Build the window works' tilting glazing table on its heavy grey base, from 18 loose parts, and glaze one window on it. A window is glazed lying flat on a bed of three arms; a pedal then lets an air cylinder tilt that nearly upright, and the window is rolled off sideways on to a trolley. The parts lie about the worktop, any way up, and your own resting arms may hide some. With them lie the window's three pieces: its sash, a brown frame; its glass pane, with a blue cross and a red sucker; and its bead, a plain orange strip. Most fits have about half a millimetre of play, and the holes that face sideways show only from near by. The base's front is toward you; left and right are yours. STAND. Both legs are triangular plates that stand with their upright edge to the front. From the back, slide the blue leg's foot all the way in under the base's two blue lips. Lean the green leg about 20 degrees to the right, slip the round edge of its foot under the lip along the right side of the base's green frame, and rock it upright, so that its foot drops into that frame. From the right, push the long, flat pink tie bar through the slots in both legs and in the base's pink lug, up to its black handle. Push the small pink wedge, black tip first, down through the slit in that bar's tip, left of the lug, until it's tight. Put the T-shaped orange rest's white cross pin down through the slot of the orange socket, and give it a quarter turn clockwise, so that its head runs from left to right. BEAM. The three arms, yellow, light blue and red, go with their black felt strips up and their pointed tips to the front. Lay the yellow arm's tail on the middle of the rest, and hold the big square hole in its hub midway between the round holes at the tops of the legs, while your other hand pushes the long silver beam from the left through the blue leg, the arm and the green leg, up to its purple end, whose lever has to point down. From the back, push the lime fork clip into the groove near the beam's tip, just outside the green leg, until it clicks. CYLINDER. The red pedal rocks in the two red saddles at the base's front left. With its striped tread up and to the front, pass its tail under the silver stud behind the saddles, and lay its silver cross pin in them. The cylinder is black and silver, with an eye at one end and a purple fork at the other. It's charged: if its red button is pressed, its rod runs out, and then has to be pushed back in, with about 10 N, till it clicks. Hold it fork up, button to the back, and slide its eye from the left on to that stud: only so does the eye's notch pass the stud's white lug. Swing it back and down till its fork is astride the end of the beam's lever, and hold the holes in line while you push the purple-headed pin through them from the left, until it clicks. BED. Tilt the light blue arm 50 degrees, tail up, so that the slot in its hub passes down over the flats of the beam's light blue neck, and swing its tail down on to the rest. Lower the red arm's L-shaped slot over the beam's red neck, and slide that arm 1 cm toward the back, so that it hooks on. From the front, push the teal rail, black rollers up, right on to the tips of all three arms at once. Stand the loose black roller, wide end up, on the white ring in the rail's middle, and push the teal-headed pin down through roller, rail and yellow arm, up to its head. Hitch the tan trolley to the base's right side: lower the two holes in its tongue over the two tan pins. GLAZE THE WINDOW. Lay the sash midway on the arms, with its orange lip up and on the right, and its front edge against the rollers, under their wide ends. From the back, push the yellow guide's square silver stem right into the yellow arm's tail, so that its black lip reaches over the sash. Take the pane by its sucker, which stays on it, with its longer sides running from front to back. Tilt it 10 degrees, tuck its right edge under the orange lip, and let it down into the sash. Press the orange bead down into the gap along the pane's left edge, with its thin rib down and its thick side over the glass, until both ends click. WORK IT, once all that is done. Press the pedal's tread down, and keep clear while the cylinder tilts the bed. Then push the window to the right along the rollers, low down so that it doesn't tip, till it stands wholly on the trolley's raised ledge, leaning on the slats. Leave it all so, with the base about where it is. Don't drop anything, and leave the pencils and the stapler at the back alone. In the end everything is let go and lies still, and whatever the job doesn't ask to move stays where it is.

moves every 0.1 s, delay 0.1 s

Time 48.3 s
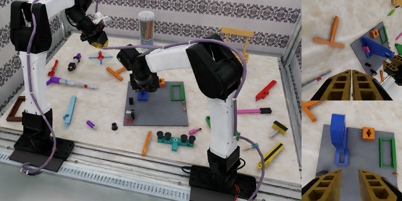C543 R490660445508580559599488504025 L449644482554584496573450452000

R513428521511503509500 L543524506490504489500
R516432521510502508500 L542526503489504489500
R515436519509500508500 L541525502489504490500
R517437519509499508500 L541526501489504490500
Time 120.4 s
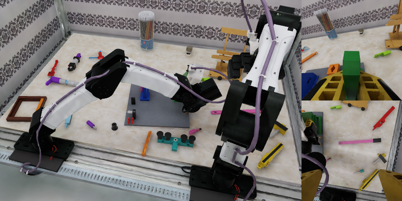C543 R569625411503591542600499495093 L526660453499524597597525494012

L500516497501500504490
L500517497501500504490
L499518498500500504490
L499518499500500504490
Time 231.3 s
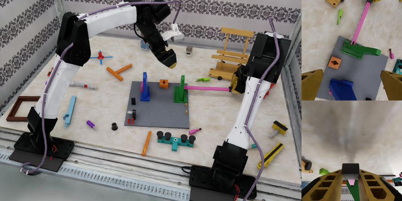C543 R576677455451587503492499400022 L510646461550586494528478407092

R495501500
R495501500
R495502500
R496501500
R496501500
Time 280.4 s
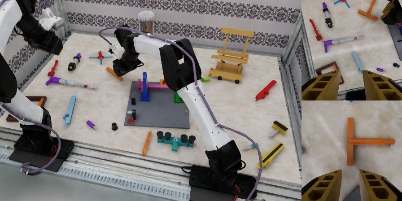C543 R461674480468586538575499566025 L407626449519591537591499458035

R498506500 L495498499501496501500
L495498499501496501500
L496498499501497501500
R500498501 L498498500
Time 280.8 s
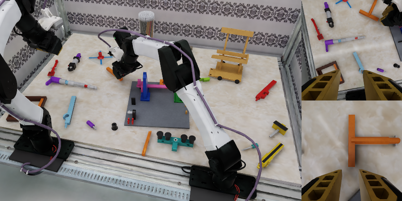C543 R460676479468587538575499566025 L406625449517591538592499460035

hold
hold
hold
R498503502
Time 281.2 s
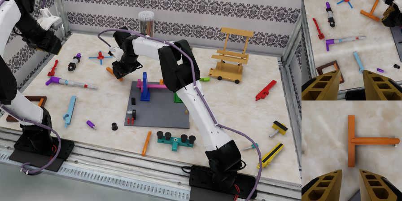C543 R460676480468587538575499566025 L406625449517591539592499461035

R497508503
R496512504
R496516503
R496515503
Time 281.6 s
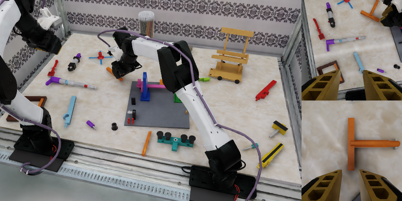C543 R459678481468586539575499566025 L406625449517591539592500461035

R496512503
R496509503
R496508502
R497509502
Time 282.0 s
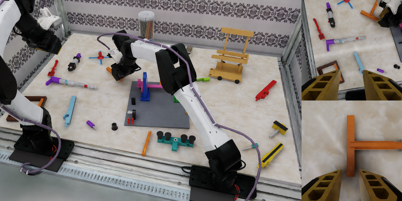C543 R458681482468586539575499566025 L406625449517591539592500461035

R497509502
R497510502
R497510501
R498508500
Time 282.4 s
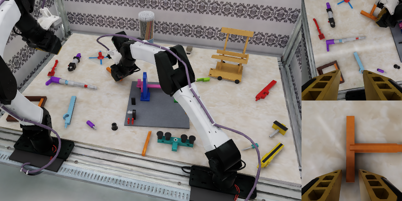C543 R457683483468586539575499566025 L406625449517591539592500461035

R499505499
R499503499
R499502499
R499502499
R499502499
R499502499
R499503499
R500502499
hold
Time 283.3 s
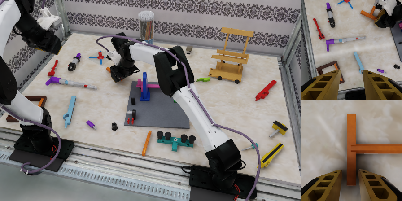C543 R457684483468587538575499566025 L406625449517591539592500461035

hold
hold
R501501500500500501475
R501501500500500501475
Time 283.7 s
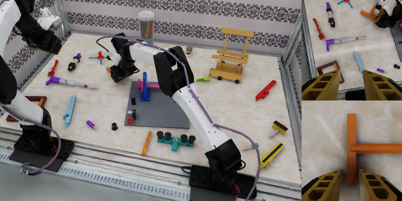C543 R457684483468586539575499566014 L406625449517591539592499461035

R501501500500500500487
R501501499499500500487
R501502498499500500487
R501501498
R501502498
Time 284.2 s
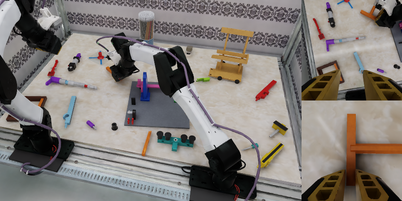C543 R456684484468586539575499566014 L406625449517591539592499461035

hold
hold
R501500498
R502500498
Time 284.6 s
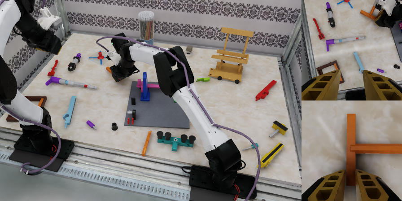C543 R456684484467586539575499566014 L406625449517591539592499461035

R502501498
R502500498
R502501498
R503500498
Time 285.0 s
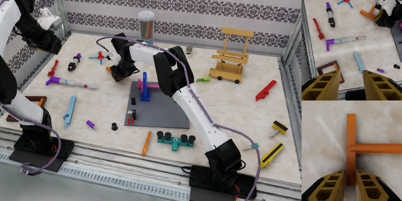C543 R456684484467586539575499566014 L406625449517591539592499461035

R502500498
R502500498
R502500498
R502500498 L504501501501503502511
R502500497 L507502502502507503511
R501500497 L513503504505512506505
R502500498 L517505507507517509500
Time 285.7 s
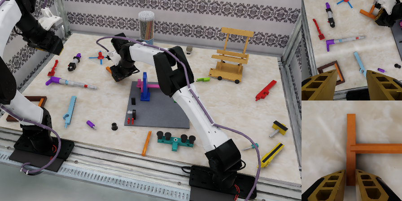C543 R456684484467586539575499566014 L408625449517591538590502457045

R502500498 L520506509509520511500
R501500498 L520507510511521513500
L521506509512521513500
L523504508514521512500
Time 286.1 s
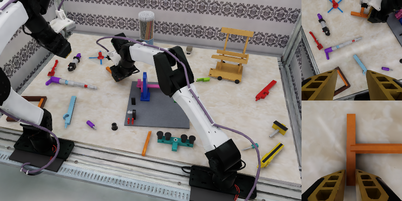C543 R456684484467586539575499566014 L416627450516590540577514438045

L524502507514521511500
L524501506515521510500
L525501505515520509500
L526502503515520509500
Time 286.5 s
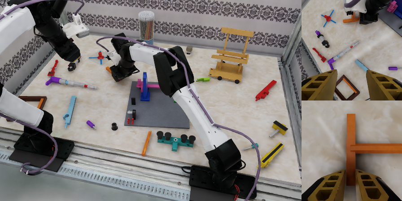C543 R456684484467586539575499566014 L424629450517588544558527424045

L528500501516520508500
L528499501516520508500
L528498499517520507500
L529498498517520507500
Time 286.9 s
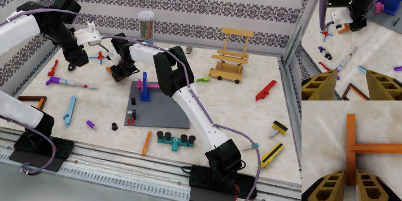C543 R456684484467586539575499566014 L433630448520585549539539416045

L529498496517520506500
L530497495517520505500
L530496493518519504500
L530496491518519504500
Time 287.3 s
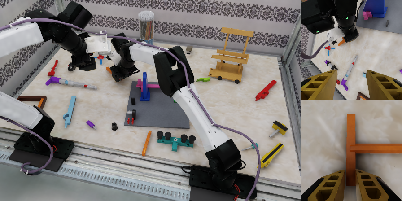C543 R456684484467586539575499566014 L444631444526580554512552416045

L530495489518519503500
L530494488518519502500
L529494485518519501500
L529493483519518500500
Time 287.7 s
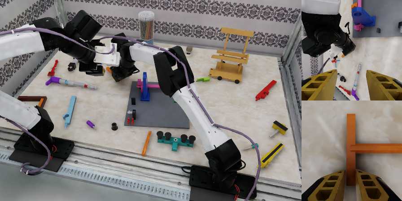C543 R456684484467586539575499566014 L454631438535575556489563423045

L528492480519518499500
L528491479519518498500
L526491476518518498500
L525491474518517497500
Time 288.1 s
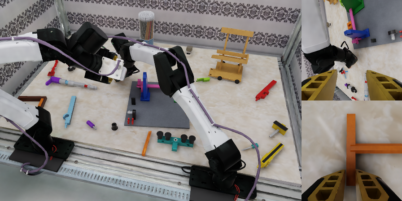C543 R456684484467586539575499566014 L463631429546568557470573438045

L522492474516516496500
L518493475514514495500
L514493480512511495500
L511493482511510495500
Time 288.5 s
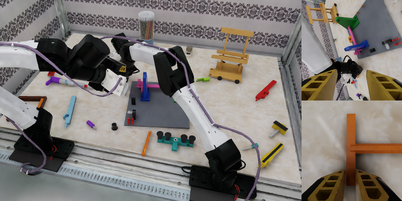C543 R456684484467586539575499566014 L469632418557562554459579454045

L509493486509508494500
L507494487508506494500
L506494490507505494500
L505494491506504494500
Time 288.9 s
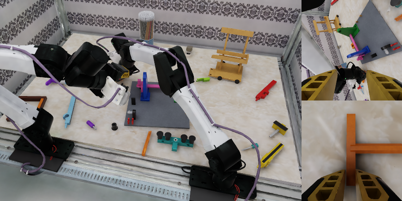C543 R456684484467586539575499566014 L472631413562558552455582464045

L503495494505503494500
L503494495504502494500
L502495498503501495500
L502495499503500495500
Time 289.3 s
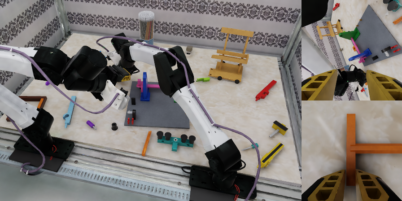C543 R456684484467586539575499566014 L473631411565556552454583468045

L501496501502499495500
L501496501502499495500
R501490500 L501496501502499495500
R500480500 L501497501501499495500
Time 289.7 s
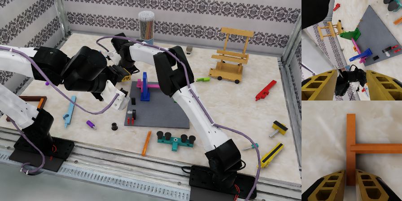C543 R456684483467586539575499566014 L473631411565555552455583469045

R503473499499499500490 L500497501501500496500
R503466499499499500490 L500496501501500497500
R502458498500496503490 L501497500
R501450496501493506490
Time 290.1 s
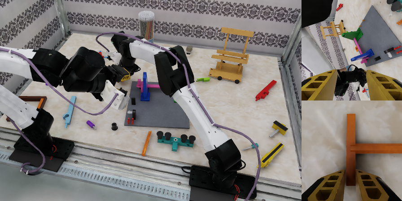C543 R459682479472591531575500566014 L473630411567552553458585469045

R502443492501489508490
R502435490502487511490 L500502500
R501435488503485511490 L499502500
R501441483502484512490 L499502500
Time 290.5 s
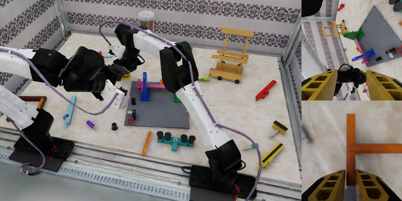C543 R463669474466591524569507572014 L473629411567551553458586470045

R500448480501483512490
R502452477499483512490
R499463486501487510490
R500462484502488511490
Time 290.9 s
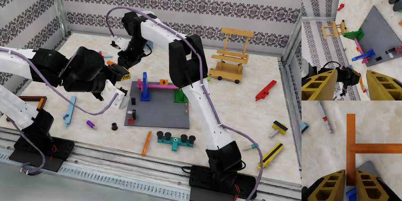C543 R466657467457589515559514580014 L473630411567551553458586470045

R501460480502487512490
R504455476502486514490
R504450476504485516490
R505451473504485517490
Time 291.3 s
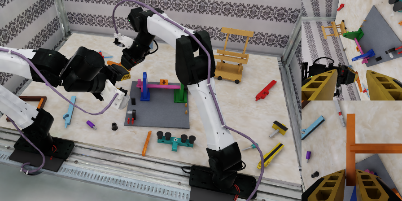C543 R470650458451587507550522584014 L473630411567551553458586470045

R504455472504485517490
R504461469504485518490
R505465467504485518490
R505467466504485518490
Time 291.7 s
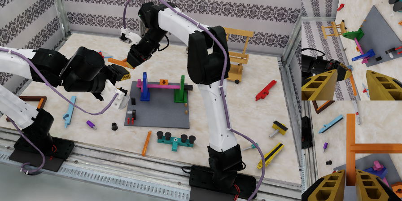C543 R475642446442581498538529588014 L473630411567551553458586470045

R504469467505486519490
R505473465505487520490
R505477467505488519490
R505481469507489520490
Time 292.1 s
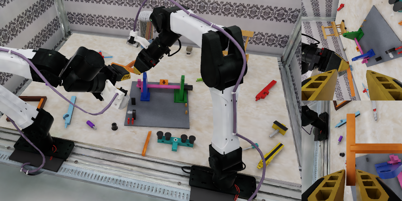C543 R481638432434574489526536589014 L473630411567551553458586470045

R504484471508490520490
R499485482509492518490
R496485489510493517490
R495487492511494517490
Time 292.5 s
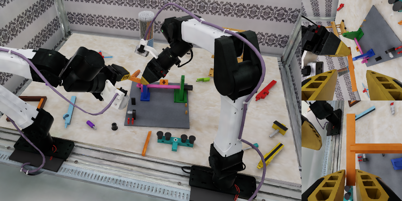C543 R485638421428568484518540590014 L473630411567552553458586470045

R496489494510495515490
R496488496510496514490
R494487499510496514490
R495489499509496513490
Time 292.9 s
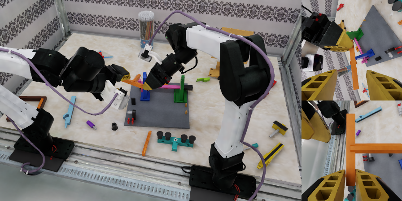C543 R487640415425564482514541590014 L473630411567552553458585470045

R494489501509496513490
R494488502509496512490
R494488502509497512490
R493487504509497511490
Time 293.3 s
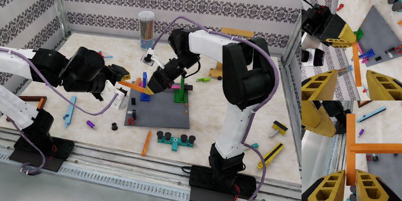C543 R488641412424562481511542590014 L473630411567552553458585470045

R493487504509497511490
R493488505509497511490
R494489504509497511490
R493488507509498510490
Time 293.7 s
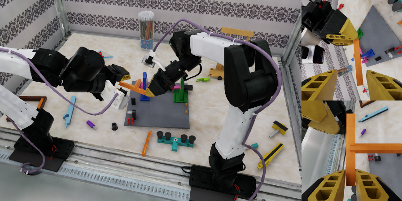C543 R488641411423561480510542590014 L473630411567552553458585470045

R492486509509498510490
R492486510509498510490
R492486510509498509490
R492486509508498509490
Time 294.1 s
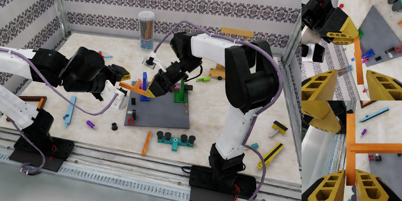C543 R488641410422559481509541591014 L473630411567552553458585470045

R493488508508498508490
R495491507506499506490
R497494505504500504490
R498497503
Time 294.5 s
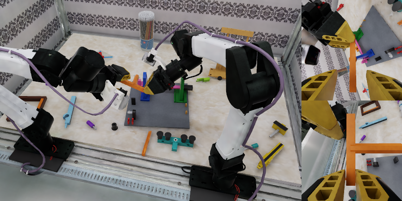C543 R487638412418555483505536593014 L473630411567552553458585470045

hold
hold
hold
R501502499
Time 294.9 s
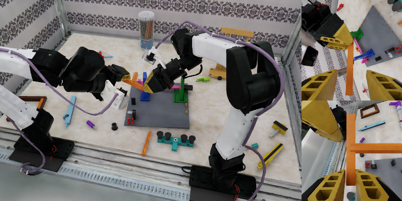C543 R486638413417554484504535594014 L473630411567552553457585470045

R501502499
R501502499
R501502499
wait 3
L505503503
L510506507500500501500
L510506506
L514505507
L515503506
L515502506
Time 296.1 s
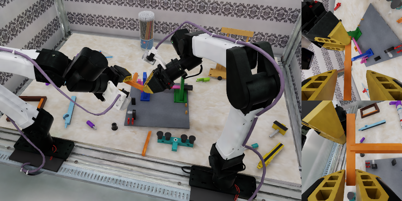C543 R486638413417554484505535594014 L474632412565554553455584470045

L514502506
L513502505
L513503505
L513503506
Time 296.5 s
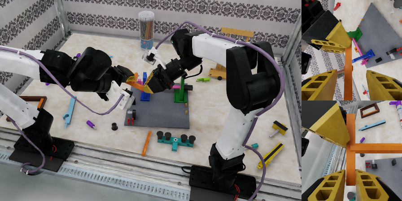C543 R486638413417554484505535594014 L476634414565554553455584470045

L513503506
L511501505
L510500503
L508499502
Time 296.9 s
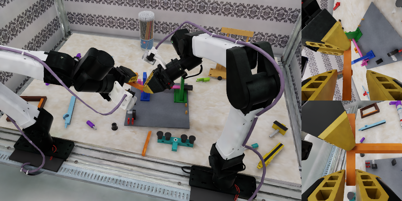C543 R486638413417554484505535594014 L478635415566554553455584470045

L508499502
L507499502
L507500502
L505499502
